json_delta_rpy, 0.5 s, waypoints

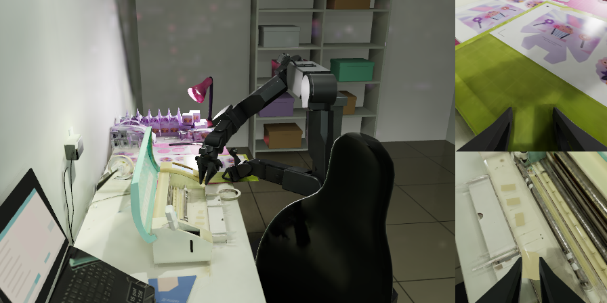R 449 242 116, 29 62 -73, 91 -41 1, 19. L 329 -43 16, 59 -63 -50, -74 -68 -2, 45. Camera 502 1789 805, -9 -94 -34, -100 9 0

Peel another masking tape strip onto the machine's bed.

{"right": {"position": {"x": 7.3, "y": 26.2, "z": -39.0}, "rotation": {"roll": -1.3, "pitch": 0.5, "yaw": -0.5}, "grip": 0.14}, "left": {"position": {"x": -1.6, "y": 6.4, "z": -10.8}, "rotation": {"roll": 1.5, "pitch": 1.1, "yaw": 0.5}}}
